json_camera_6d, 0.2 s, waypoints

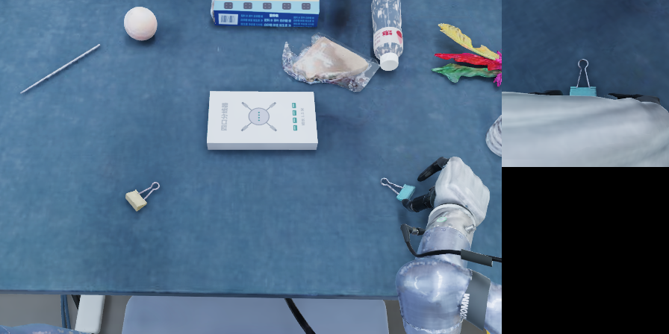R 267 39 764, -54 1 84, 58 -72 38, 46, tips -17 97 110, -35 136 128, -33 76 79, -49 76 68, -62 75 55. L -434 -94 643, 41 -8 91, -8 -99 -5, 104, tips 9 67 133, 21 161 136, 30 74 94, 41 75 75, 56 74 64. Camera 715, 0 -47 -88
{"right": {"position": [0.267, 0.039, 0.764], "rotation": [-0.608, -0.698, -0.377, 0.583, -0.716, 0.385], "gripper": 0.046, "thumb": [-0.017, 0.097, 0.110], "index": [-0.035, 0.136, 0.128], "middle": [-0.033, 0.076, 0.079], "ring": [-0.049, 0.076, 0.068], "little": [-0.062, 0.075, 0.055]}, "left": {"position": [-0.434, -0.094, 0.643], "rotation": [-0.908, 0.055, 0.415, -0.085, -0.995, -0.054], "gripper": 0.104, "thumb": [0.009, 0.067, 0.133], "index": [0.021, 0.161, 0.136], "middle": [0.030, 0.074, 0.094], "ring": [0.041, 0.075, 0.075], "little": [0.056, 0.074, 0.064]}}

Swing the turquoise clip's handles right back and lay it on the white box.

{"right": {"position": [0.263, 0.040, 0.771], "rotation": [-0.612, -0.693, -0.381, 0.581, -0.721, 0.378], "gripper": 0.044, "thumb": [-0.017, 0.097, 0.110], "index": [-0.035, 0.136, 0.128], "middle": [-0.033, 0.076, 0.079], "ring": [-0.049, 0.076, 0.068], "little": [-0.062, 0.075, 0.055]}, "left": {"position": [-0.434, -0.094, 0.643], "rotation": [-0.908, 0.055, 0.415, -0.085, -0.995, -0.054], "gripper": 0.104, "thumb": [0.009, 0.067, 0.133], "index": [0.021, 0.161, 0.136], "middle": [0.030, 0.074, 0.094], "ring": [0.041, 0.075, 0.075], "little": [0.056, 0.074, 0.064]}}
